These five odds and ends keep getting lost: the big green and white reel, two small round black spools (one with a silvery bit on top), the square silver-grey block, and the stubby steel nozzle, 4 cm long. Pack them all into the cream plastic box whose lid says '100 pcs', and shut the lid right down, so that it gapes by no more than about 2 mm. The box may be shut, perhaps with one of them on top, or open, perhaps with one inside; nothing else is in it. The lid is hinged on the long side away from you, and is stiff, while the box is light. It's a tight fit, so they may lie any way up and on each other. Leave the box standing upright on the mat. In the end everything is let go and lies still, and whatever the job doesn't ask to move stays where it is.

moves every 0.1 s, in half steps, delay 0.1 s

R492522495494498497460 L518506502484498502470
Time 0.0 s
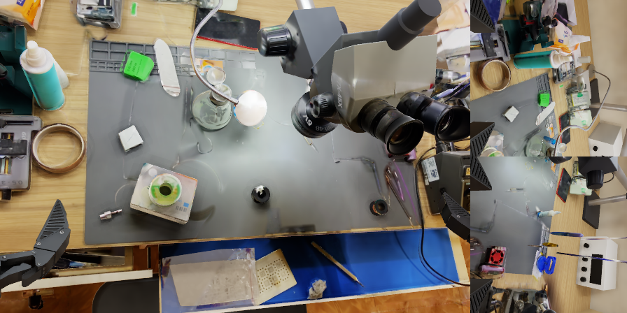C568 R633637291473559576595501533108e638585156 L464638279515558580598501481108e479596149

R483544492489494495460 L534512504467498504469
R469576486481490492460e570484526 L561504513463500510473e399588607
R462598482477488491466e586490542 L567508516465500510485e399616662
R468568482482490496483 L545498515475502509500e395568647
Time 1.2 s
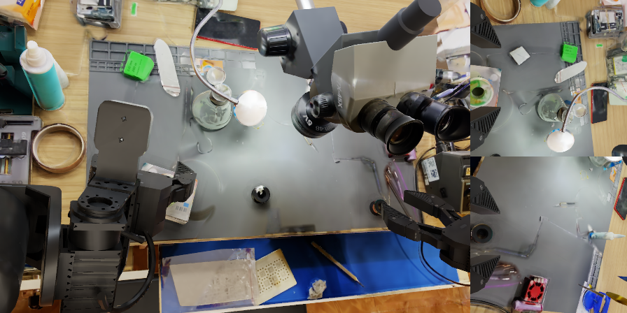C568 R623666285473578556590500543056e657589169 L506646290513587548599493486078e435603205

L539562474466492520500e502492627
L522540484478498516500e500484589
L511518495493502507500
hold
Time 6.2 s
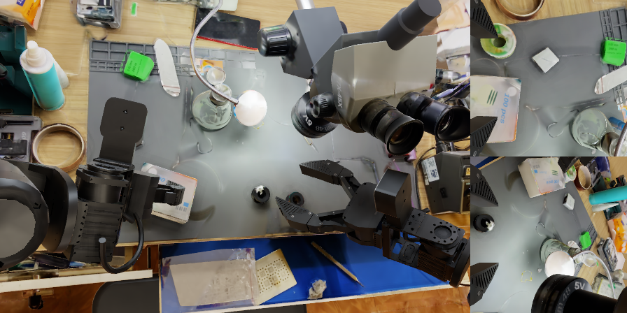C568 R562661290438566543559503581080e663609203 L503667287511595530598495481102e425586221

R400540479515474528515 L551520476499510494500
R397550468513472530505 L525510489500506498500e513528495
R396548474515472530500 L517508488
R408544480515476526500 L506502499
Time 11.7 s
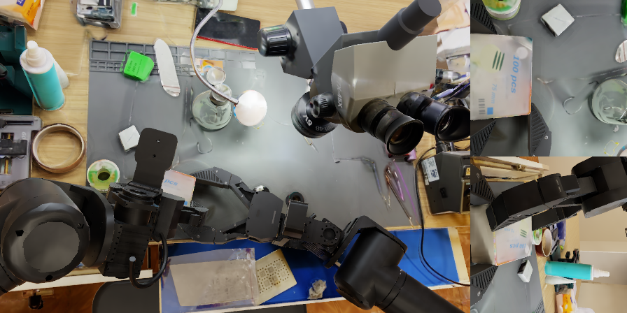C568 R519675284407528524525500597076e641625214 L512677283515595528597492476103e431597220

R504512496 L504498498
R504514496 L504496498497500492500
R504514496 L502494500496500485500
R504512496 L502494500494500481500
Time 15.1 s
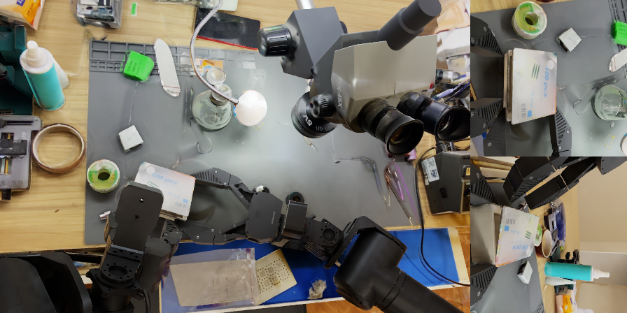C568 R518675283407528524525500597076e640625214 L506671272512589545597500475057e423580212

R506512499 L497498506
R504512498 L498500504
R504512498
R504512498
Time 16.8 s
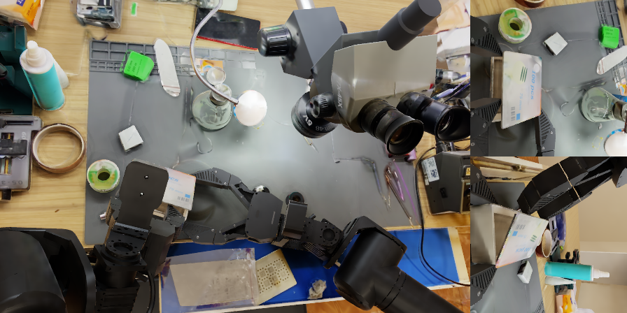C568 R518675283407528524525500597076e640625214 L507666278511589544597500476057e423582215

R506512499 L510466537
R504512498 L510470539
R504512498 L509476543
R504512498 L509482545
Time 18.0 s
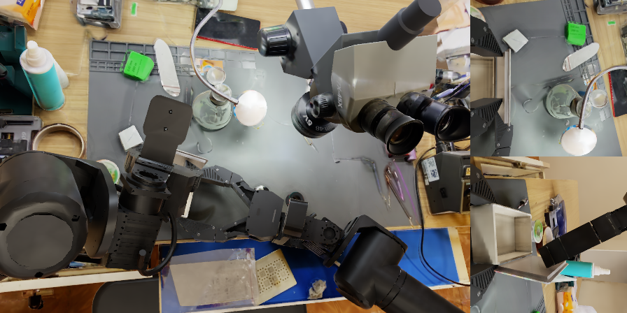C568 R519676285408529525526499597076e640625214 L512658295512589545597500475057e430595224

R501510490 L497498508e503506494
R501510490 L497498508
R501510490 L497496506
R501510490 L495496506
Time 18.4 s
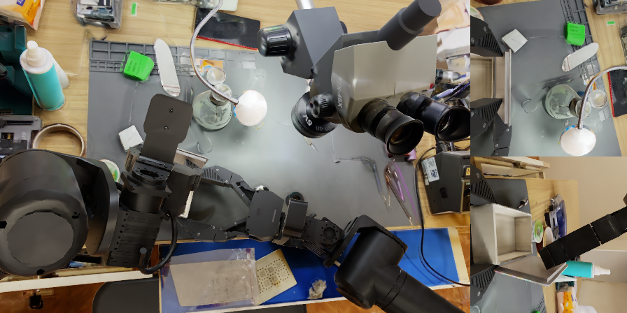C568 R519676285408529525526499597076e640625214 L512658295512589545597500475057e430596223

R501510490 L495498506
R501510490 L497498506
R501510490 L498498504
R501510490 L498498504
R501502490498498502525 L498498496
R501496490500500504525 L499498488
R519480494502500504521 L503498476500504500500
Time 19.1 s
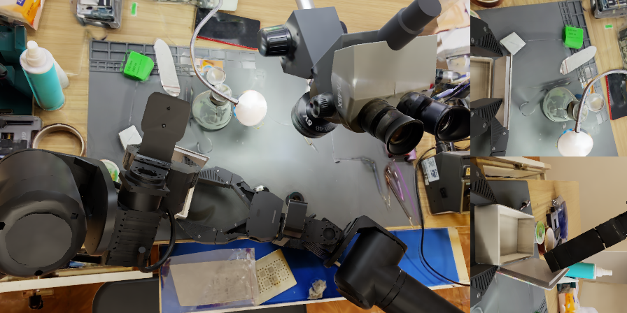C568 R519677284407529525526500597085e641625214 L511658296511588546597501476057e430595223

R536468498502500502509 L507500471
R564450499500506500500 L515502472
R579438493498512500500 L523504470496504498500
R589448498498528498500 L544506469496506498500
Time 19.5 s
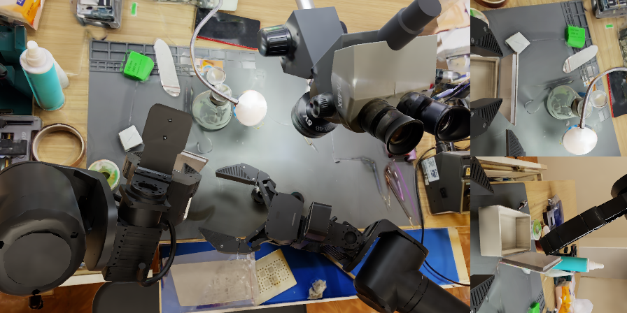C568 R529670283408528527529500596100e649621210 L512658293511588546597501475057e430595222

R592466508496542496500 L560506469496508500500
R592474506494548497500 L574506468496510500500
R592474508494548497500e516452413 L572506472496508500500
R592474508492548495500e506454414 L571510474496508500500
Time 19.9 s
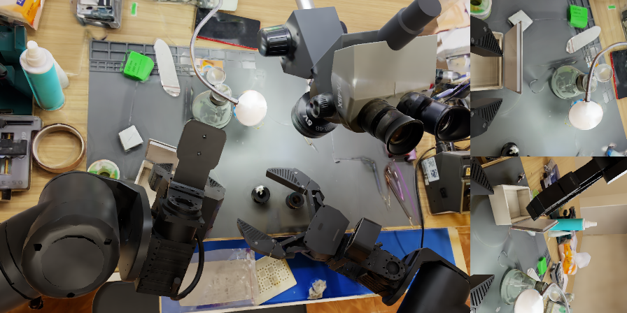C568 R548664286421532553556501583100e658610198 L523658289512588545596501472057e436604224

R593472513492550495500 L571510474496508500500
R595470511494550497500 L569510476496508500500
R597470511494548497500 L569510480498508500500
R615464511491546495500 L578514485498510500500
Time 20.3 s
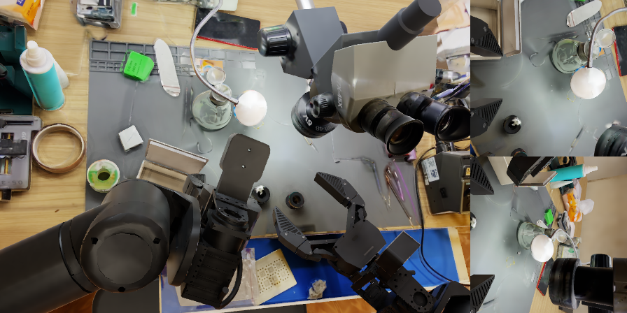C568 R568659289446538575581501558100e659601183 L536659285514589543595501468057e447614229

R631456513491544495500 L590516484496510500500
R642448508489532495500e520412450 L604518492496510500500e566516576
R647448500487520494500e529392457 L615522499496512500500
R651442499487508492500 L612524505498514502500
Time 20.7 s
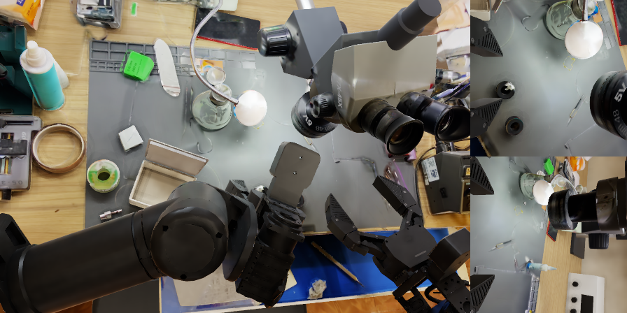C568 R594652291468546583594502535100e661587173 L554662284517590541593500464057e461620239

R649442497485502492500 L610524504498512504500e589502570
R635444499487500490500 L582520503498508504500e566496554
R623450500489500491500 L558516501498508502500
R589464500493500493500 L532512498
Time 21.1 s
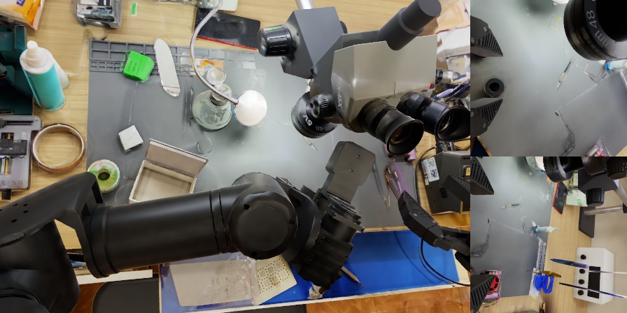C568 R624641291471557577594503533100e666563168 L574666287518590539591500458057e476620252

R562474501497500494500 L523508496
R534486500 L511506493e504486521
R522490500 L505504491e495482524
R508492501 L501502494
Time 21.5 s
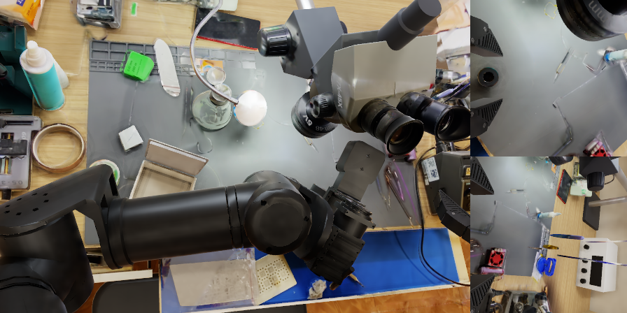C568 R633638291473559576594501533100e665556166 L577667287518590539591500457057e479619255

R502494502 L503500492
R498496502 L503502490
R498496502 L503502490
R498496502 L503502492
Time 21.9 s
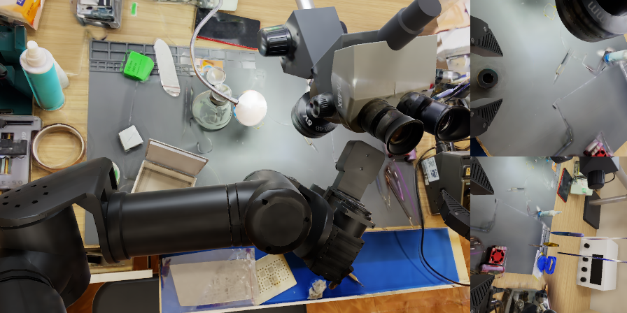C568 R633638291473559576594501533100e664556166 L577667287518590539590500457057e478618256

R498494502 L503500494
R498496502
hold
hold
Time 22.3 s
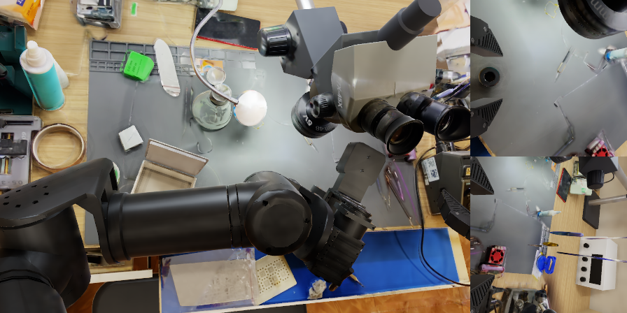C568 R633637291473559576594501533100e664556166 L577667286519591538590500456057e478618256

hold
L498520500500500500487
L498538500500500500487
L494544501500500502490
L496538502
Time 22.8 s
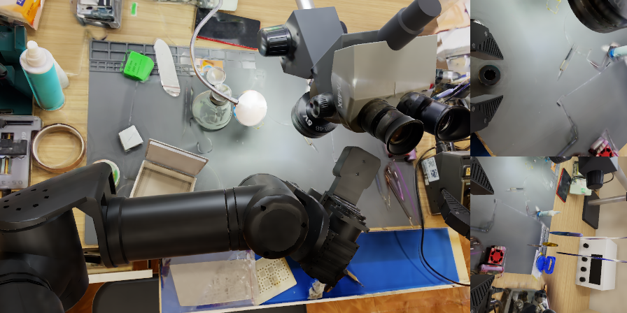C568 R633637291473559576594501533100e664556166 L578672286519590538590500456045e478619255

L496526504
L496520502e495492509
L496510504500498500477e496490514
L495506506500498502477
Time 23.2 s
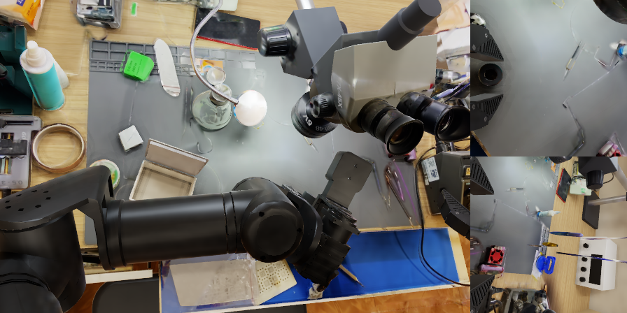C568 R633637291473559576594501533100e664556166 L578675285519590538590500456042e477619255

L498502504500500500482
L500500504500500500493
L498500504502498500494
L498500504502498500494
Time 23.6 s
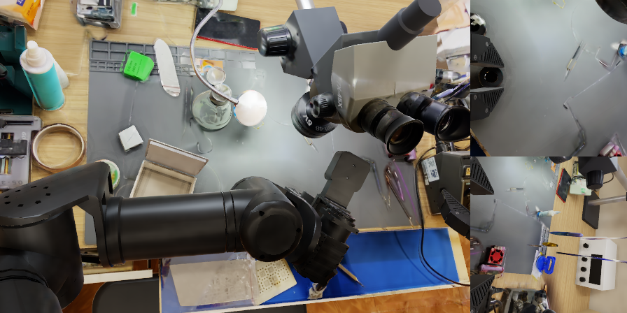C568 R633637291473559576594501533100e664556166 L577676286519591538590500456028e477618255

L500502502500500500494
L500500500500500500504
hold
L496478502
L492456501
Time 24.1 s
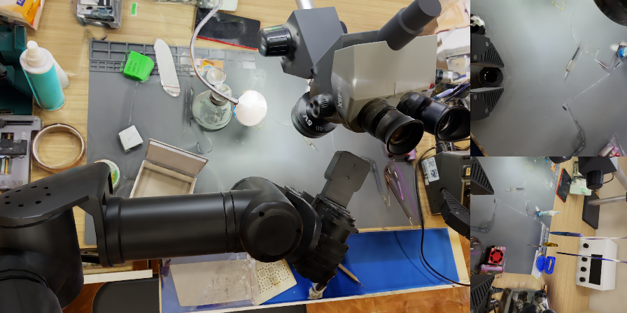C568 R633637291473559576594501533100e664556166 L577676286518591538590500456028e476618255

L458454501499500494500
L422468499497500490500
L394480498495498489500
L392480494493500487500
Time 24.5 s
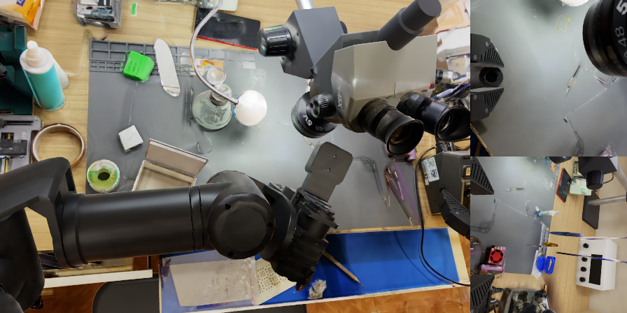C568 R633637291473559576594501533100e664556166 L566669285522591536590495457028e464614253

L388482493495500487500
L388482495495498487500
L388482493495498487500
L386482495495498487500
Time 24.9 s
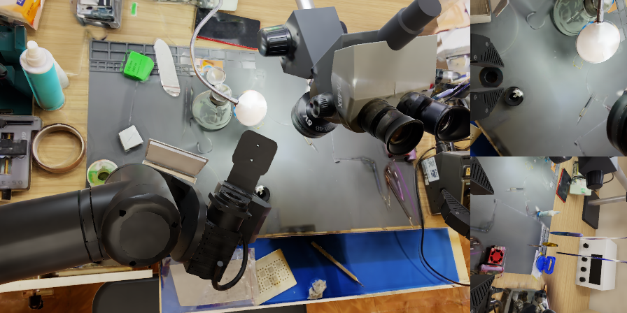C568 R633637291473559576594501533100e664556166 L543666284531590532589484457028e440600241

L394484496497498490500e427412419
L402488497497498492500e444416427
L430490496497500494500
L450494498
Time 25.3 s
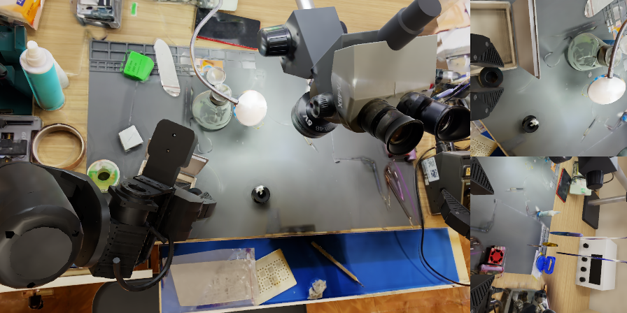C568 R633637291473559576594501533100e664556166 L521664283538588529588476459028e425582226

L472494499500500498500
L482496500
L492496501
hold
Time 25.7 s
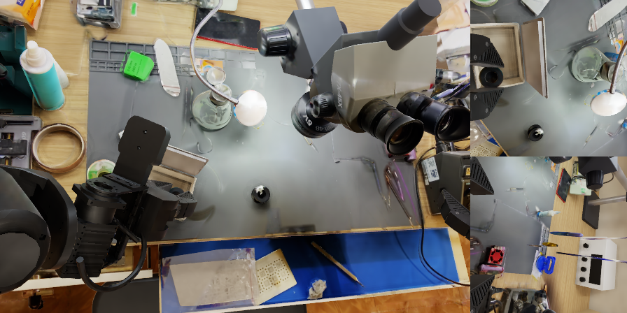C568 R633637291473559576594501533100e664556166 L517663282538588529588475459028e423577223

hold
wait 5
L500510498492498501500
L500518496485498504500
L498520502491500505500
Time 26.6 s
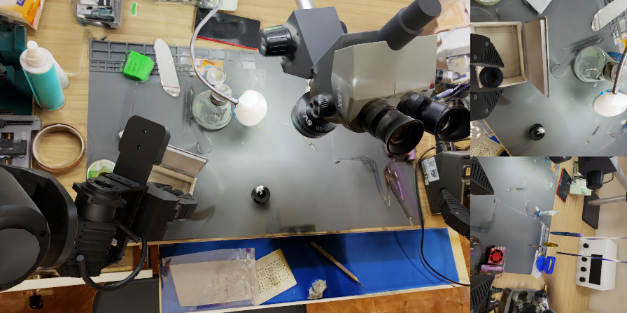C568 R633637291473559576594501533100e664556166 L518664281538589525588474460028e423577223

L497514506
L496520498
L499524492
L499526492
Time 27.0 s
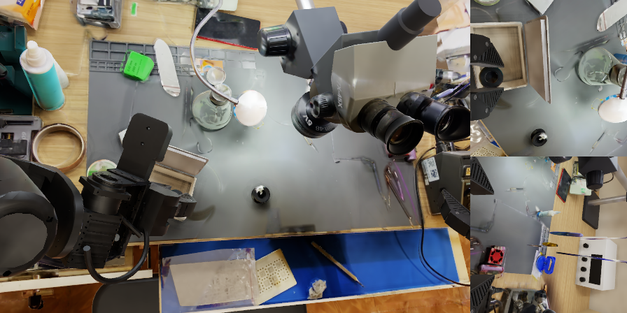C568 R633637291473559576594501533100e664556166 L517667282537590524588475460028e424580225

L498526496
L498526498
L498526498
L498520498
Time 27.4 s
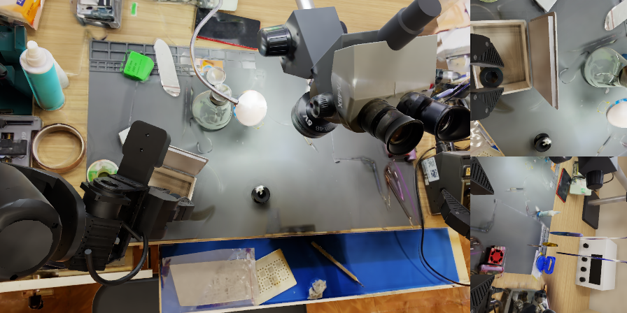C568 R633637291473559576594501533100e664556166 L517672281537590524588474460028e425582225

L498516498
L500510500498498500514
L500506500498498500506
L498504498
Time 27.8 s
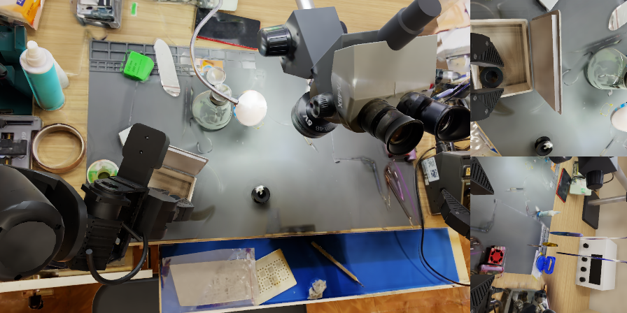C568 R633637291473559576594501533100e664556166 L518674281537590524588474461032e425583225

L498504498
L498504498
hold
hold
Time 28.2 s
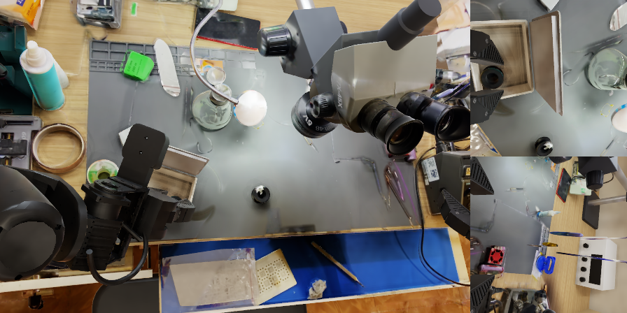C568 R633637291473559576594501533100e664556166 L517674281537590524588474461034e425583225

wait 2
L500476500
L500450500
L529450495506518505500
L558464488509534507500
L581482481511544505524
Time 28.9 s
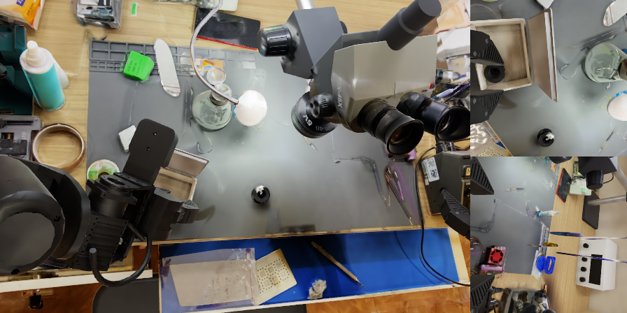C568 R633637291473559576594501533100e664556166 L520668279536591521586477455034e426583228

L582494483513548508524
L584502489511548509519
L580502503511548509507
L574502520511548509500e583552586
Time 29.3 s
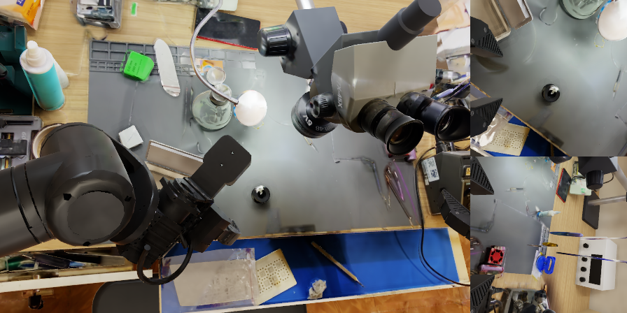C568 R633637291473559576594501533100e664556166 L537667276537592516567486427056e436594241

L573502530511548509500e589536588
L571502544511544509500
L565502548511544509500
L548502538509532507500
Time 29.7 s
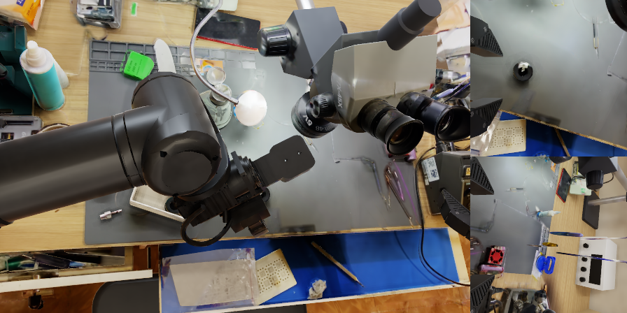C568 R633637291473559576594501533100e664556166 L552668281535593510539495408057e452600259

L533500528505522507500e538460557
L518502516504514504500e519458542
L510500519506510503500
L501502506
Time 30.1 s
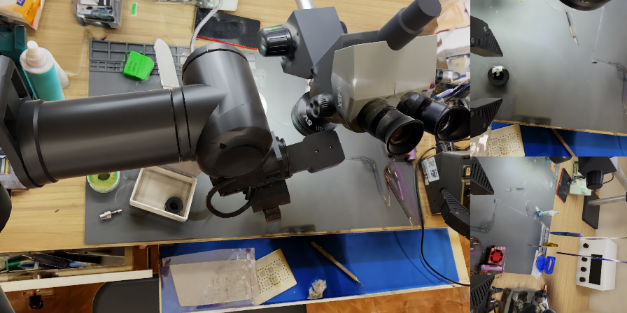C568 R633637291473559576594501533100e664556166 L558668286534594509525500403057e461595269

hold
hold
hold
L500518502500500500489
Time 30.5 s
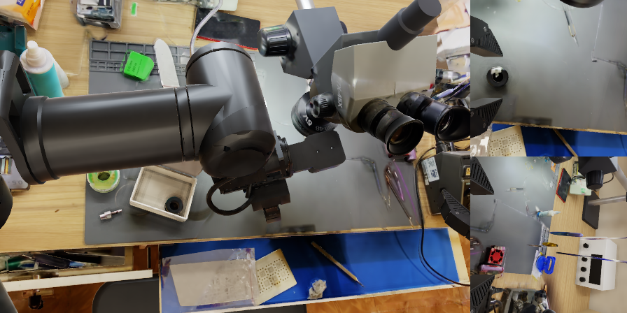C568 R633637291473559576594501533100e664556166 L558669287534594509524500403057e461595270

L498536502500500500489
L496542496498500502491
L497536494
L498524498
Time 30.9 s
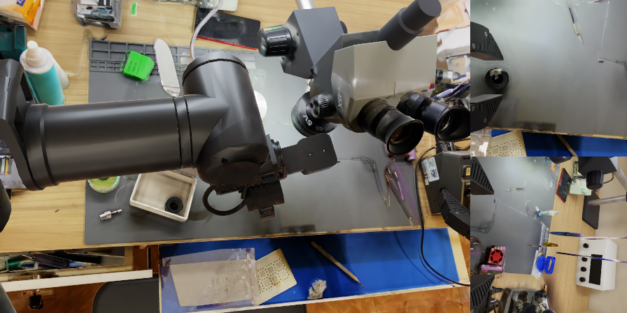C568 R633637291473559576594501533100e664556166 L558675287533594509524501403047e461596269

L498516498e498492504
L500508498500500500477e497490506
L498504502500500500477
L498502500500500500482
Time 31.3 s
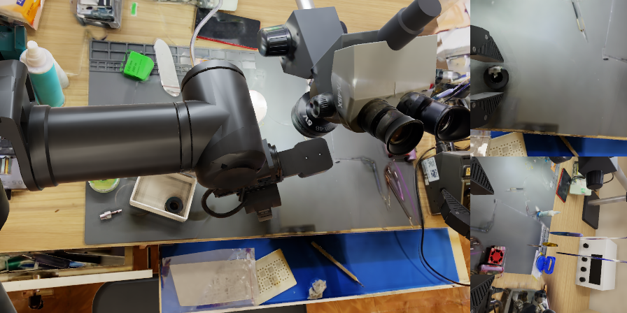C568 R633637291473559576594501533100e664556166 L558677287534594508524500403036e461595269

L498502502500500500493
L498502502500500500495
L498502502500500500495
L496480500500498500495
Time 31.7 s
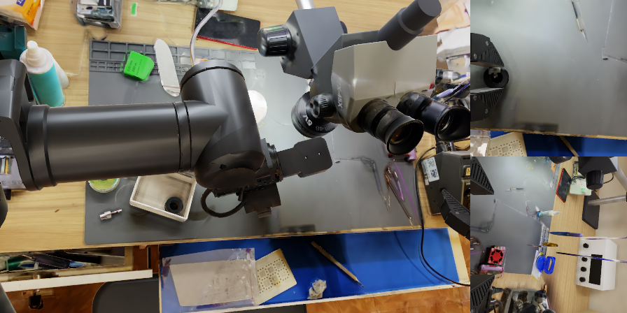C568 R633637291473559576594501533100e664556166 L558677287534594508524500403029e460595269

L492456497500496500505
L471452487496480496500
L448464476493464491500
L433480466489458491500
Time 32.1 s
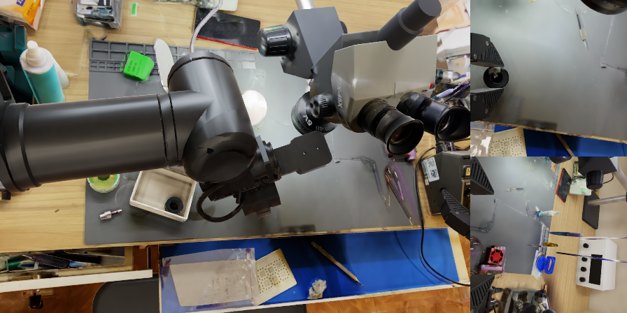C568 R633637291473559576594501533100e664556166 L553671285534594510534498406029e455594265

L435480467489458489500
L434482478489456489500
L431484488489456491500
L431486504489456491500
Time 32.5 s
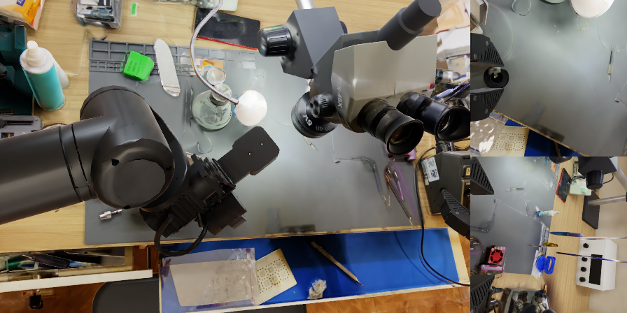C568 R633637291473559576594501533100e664556166 L539668280536592514561488422029e439592249

L432486516491456491500
L435488525491458491500
L439490527491460491500
L453492523493470493500
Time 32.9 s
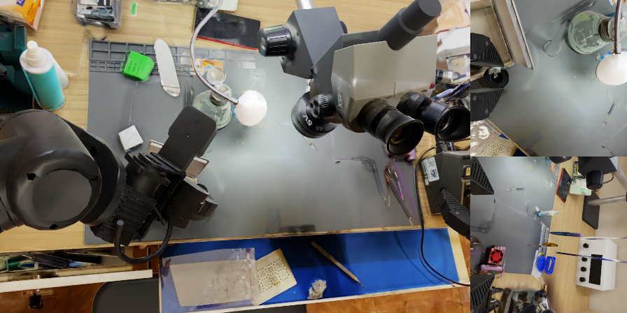C568 R633637291473559576594501533100e664556166 L525666284537591518581479445029e429585236

L468494519496480496500
L483496512498488496500e494498483
L489496509498492498500
L496498504
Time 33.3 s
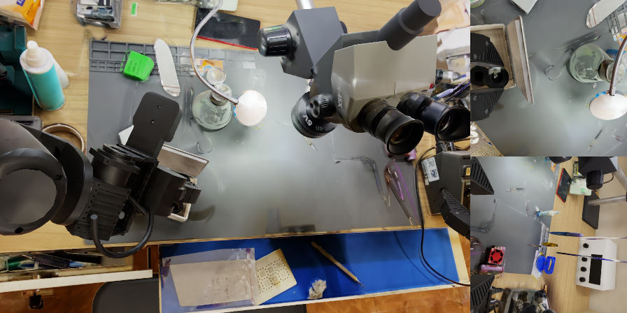C568 R633637291473559576594501533100e664556166 L519665287536591521587475457029e426582231

hold
hold
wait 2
L502506498
L502514498
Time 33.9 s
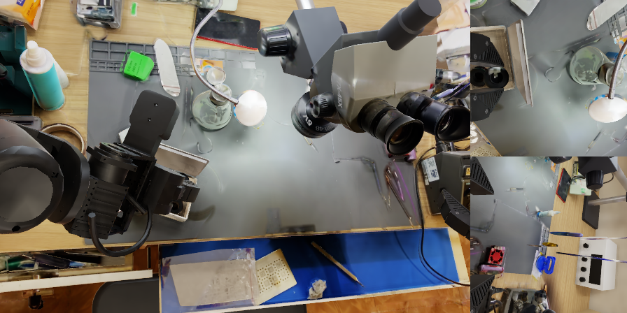C568 R633637291473559576594501533100e664556166 L518665287536591521587475458029e426582231

L504518498
L504516496
L504518500
L506522505
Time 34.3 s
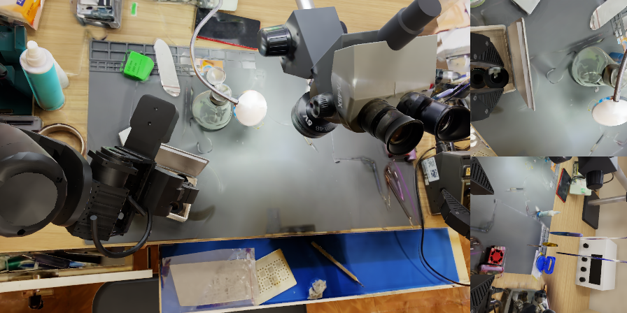C568 R633637291473559576594501533100e664556166 L518668287536591521587475458029e426583231

L506524503
L504522498
L502522496
L502522498
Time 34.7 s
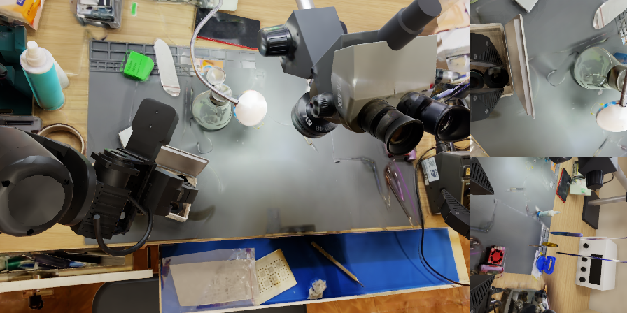C568 R633637291473559576594501533100e664556166 L519672288536591521587475458029e427586231

L502518498
L502512498
L502506498500500500514
L502504498500500500506
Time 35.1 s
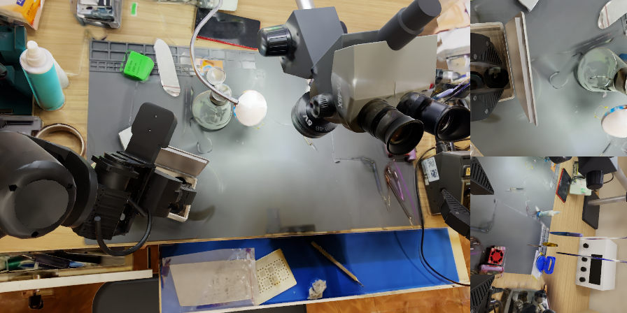C568 R633637291473559576594501533100e664556166 L519675288536591521587475458030e428587231

hold
hold
hold
hold
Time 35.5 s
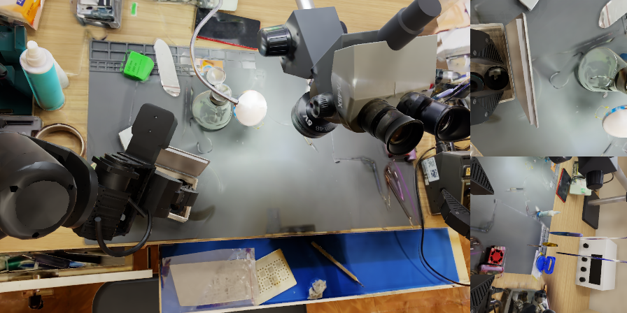C568 R633637291473559576594501533100e664556166 L519675287536591521587475458035e428586231

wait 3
L500476500
L500452500
L479442508502498504500
L456448513503494510500
L421470519504490521540
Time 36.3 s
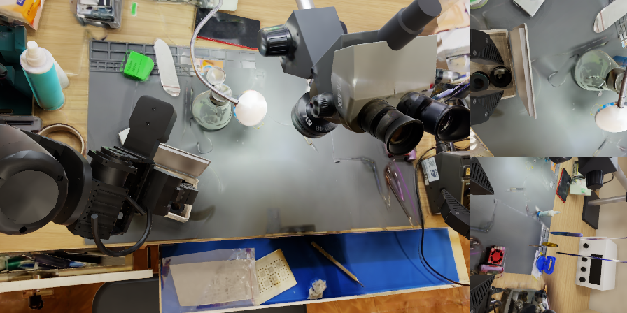C568 R633637291473559576594501533100e664556166 L514667288532592521589478461035e426582230

L399486523503488525540
L397494521501486524534
L403496521501486524516
L432496514502492516506
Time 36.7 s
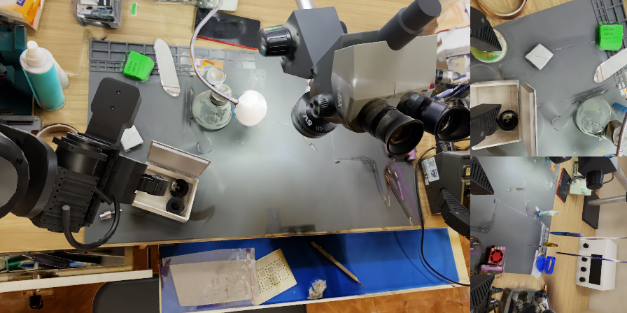C568 R633637291473559576594501533100e664556166 L497666291516596524595492468073e423576227

L454496511501494510500
L473498507501496506500
L481498506502498504500
L490498503
